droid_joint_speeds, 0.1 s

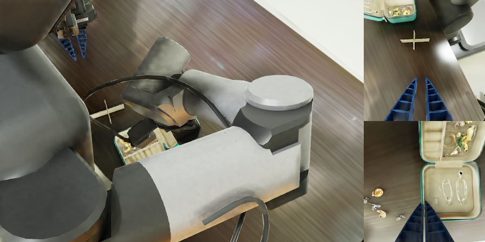R joints -84 -31 102 -107 126 -70 31, 313 -39 73, 24 -5 -97, 20 98 -1, 2. L joints -14 74 -31 -105 -81 -69 4, 224 269 104, -18 -47 -86, -94 34 0, 15. Camera 32 -357 955, 28 35 -89, 78 -62 0

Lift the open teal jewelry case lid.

[0.02, 0.31, 0.23, -0.37, 0.68, -0.70, 0.82, 1.00, 0.00, 0.00, 0.00, 0.00, 0.00, 0.00, 0.00, 0.84]
